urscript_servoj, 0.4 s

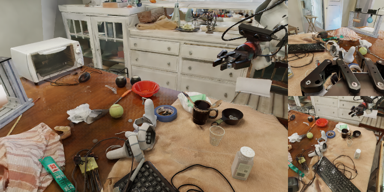R joints -37 19 -16 -122 70 84 33, 478 -199 256, 52 83 -20, 85 -53 4, 36. Camera 371 526 523, 46 -73 -51, -85 -52 -2
servoj([-0.6432, 0.3302, -0.2768, -2.1315, 1.2277, 1.4709, 0.5709])
rq_move(149)

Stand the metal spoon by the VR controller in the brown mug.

servoj([-0.6478, 0.3295, -0.2795, -2.0983, 1.1880, 1.4331, 0.6283])
rq_move(151)
